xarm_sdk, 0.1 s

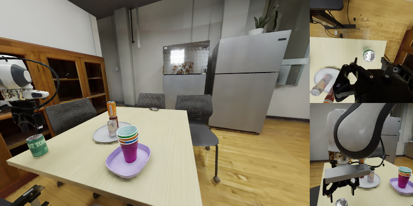R 383 399 134, -2 1 -100, -5 100 1, 87. Camera 101 -292 388, 94 22 -27, 22 -97 -3
arm.set_servo_cartesian([383.0, 399.0, 133.6, 179.4, -1.3, -177.3])
arm.set_gripper_position(850)

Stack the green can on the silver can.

arm.set_servo_cartesian([382.6, 403.7, 129.0, 180.2, -0.5, -177.6])
